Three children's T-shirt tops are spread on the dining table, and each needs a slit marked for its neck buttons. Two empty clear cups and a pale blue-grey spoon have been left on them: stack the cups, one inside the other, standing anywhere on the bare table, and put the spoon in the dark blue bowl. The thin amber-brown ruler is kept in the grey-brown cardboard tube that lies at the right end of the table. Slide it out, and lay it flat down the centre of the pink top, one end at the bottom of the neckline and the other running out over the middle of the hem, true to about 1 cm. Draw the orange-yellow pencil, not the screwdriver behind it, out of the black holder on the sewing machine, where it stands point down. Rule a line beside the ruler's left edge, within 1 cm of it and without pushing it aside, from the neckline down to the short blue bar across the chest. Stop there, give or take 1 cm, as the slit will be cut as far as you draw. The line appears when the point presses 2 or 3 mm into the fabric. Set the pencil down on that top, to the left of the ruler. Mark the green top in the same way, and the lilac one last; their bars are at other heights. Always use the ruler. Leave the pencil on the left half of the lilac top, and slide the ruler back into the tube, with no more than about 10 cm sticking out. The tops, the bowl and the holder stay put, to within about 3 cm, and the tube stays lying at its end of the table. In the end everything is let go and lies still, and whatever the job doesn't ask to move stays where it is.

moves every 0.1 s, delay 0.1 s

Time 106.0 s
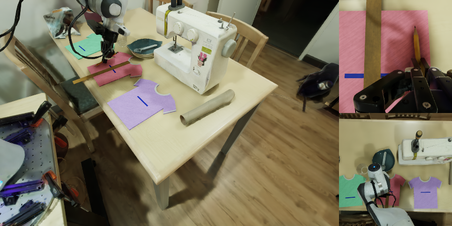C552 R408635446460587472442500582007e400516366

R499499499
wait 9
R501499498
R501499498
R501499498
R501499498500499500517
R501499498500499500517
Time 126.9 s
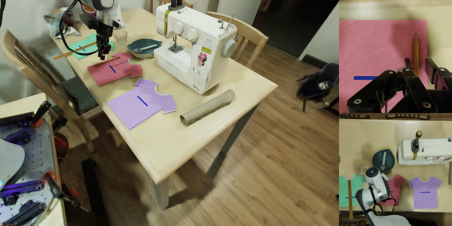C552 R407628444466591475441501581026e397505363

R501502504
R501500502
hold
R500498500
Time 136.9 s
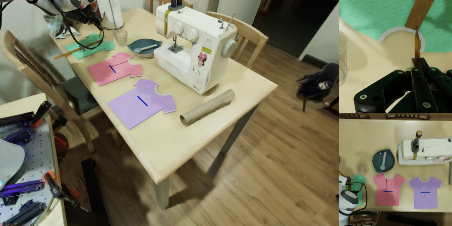C552 R391621515519590539411499545006e373529377

R500501519506498496494
R500501518506498496494
R500500515505498496494
R500499512504498497494
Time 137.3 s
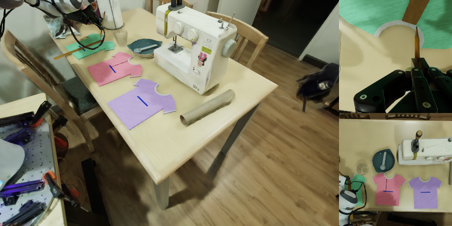C552 R391622518520589541410500544006e373533377

R500498509504499498494
R500498508503499498494
R500498507503499498494
R500498506503499498494
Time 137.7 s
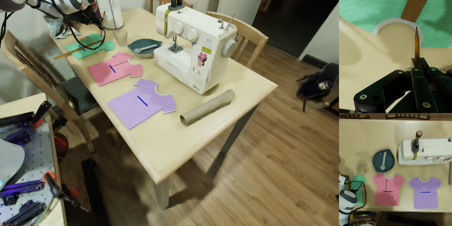C552 R391622519521588542410500544006e372535378

R500499505503499499494
R500500503
hold
hold
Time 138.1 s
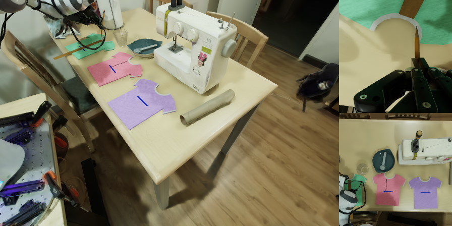C552 R390622521521587545410500543006e372536378

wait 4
R499501499
R499503499
R498506497
R497509496
R497508496
R497508495
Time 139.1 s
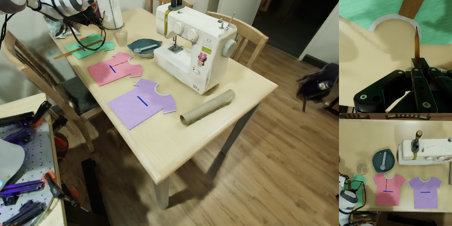C552 R390623521521587545410500543006e372536378

R497508494
R497507494
R496505492
R494504490
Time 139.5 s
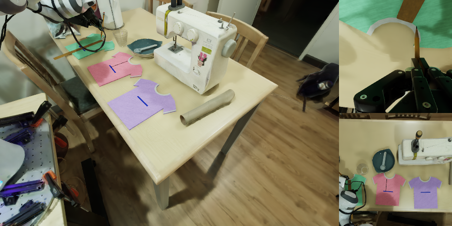C552 R389624521521586546410500543006e372537378

R494504489
R495504488
R496503488
R496503488497501501494
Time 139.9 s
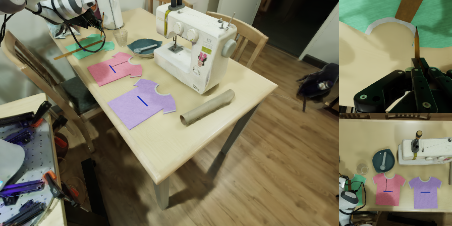C552 R389625521522585547409500543006e371536378

R496503488497501501494
R496504488497500501494
R497504489497500500494
R499505490497500500494
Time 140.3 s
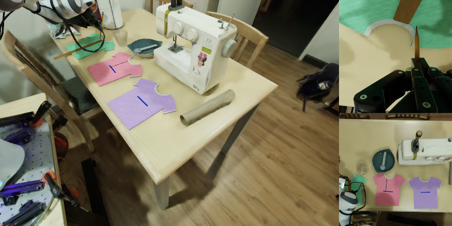C552 R388624520522586547410499543006e371535378

R501505492
R502505494
R502504497
R502503499
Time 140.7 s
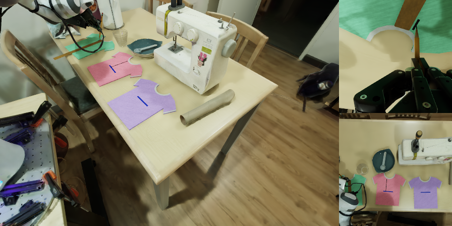C552 R387625518521587545410500543006e370532377

R502502500
R502502501
R501502501
R501502501
R501502501
R501502501
R501502501
R501502501
R501501501
R501501501
R500501501
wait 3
R499501500
R497501499
R493501495
R489500491
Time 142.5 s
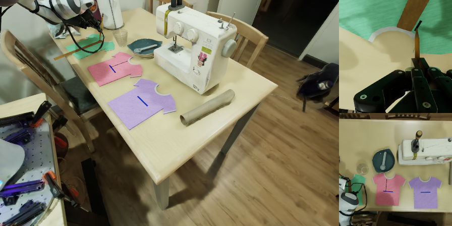C552 R388625517522587545410501543006e370532377

R484500486
R478499480
R474500474
R471500470497501502494
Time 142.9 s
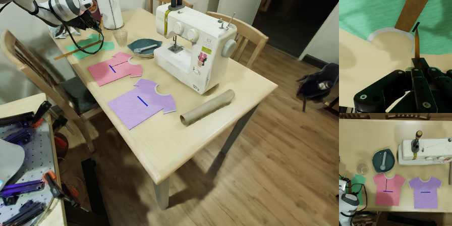C552 R386625517523585547409501542006e369530377

R470501467497502502494
R471501466497502502494
R473500466497501502494
R474500465497501502494
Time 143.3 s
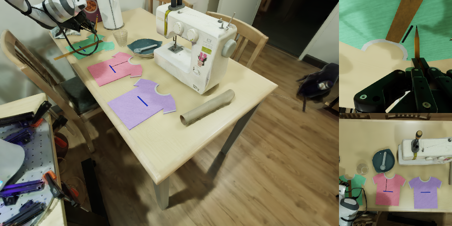C552 R380626512523585547409501542006e365524376

R476499465497501502494
R475500464497502502494
R476499466497501502494
R478499468497501502494
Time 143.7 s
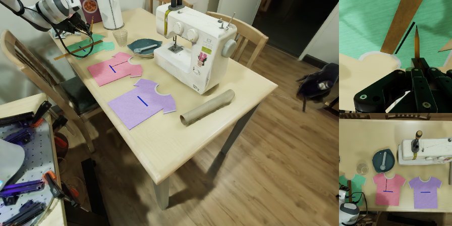C552 R375626508522585547409501542006e362519375

R480499470497501502494
R486497476
R487498478
R488498479
